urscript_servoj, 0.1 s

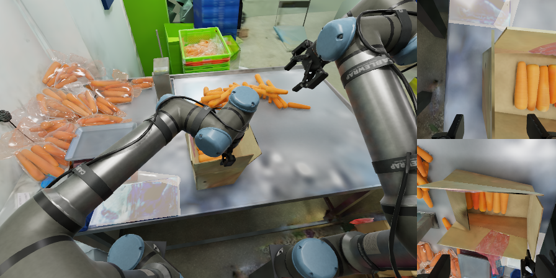R joints -79 -83 -72 -98 116 93, 465 -230 560, 17 46 -87, -96 -14 -26, 88. L joints -124 -82 -100 -87 101 -138, 318 -5 327, 14 18 -97, 96 23 18, 68. Camera -112 24 935, 64 3 -77, 3 -100 -1
servoj([-1.3762, -1.4504, -1.2576, -1.7044, 2.0205, 1.6261]) # right
rq_move(0) # right
servoj([-2.1591, -1.4228, -1.7477, -1.5198, 1.7699, -2.4038]) # left
rq_move(56) # left

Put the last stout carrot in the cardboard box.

rq_move(1) # right
servoj([-2.0598, -1.3610, -1.7079, -1.6271, 1.7710, -2.3391]) # left
rq_move(58) # left
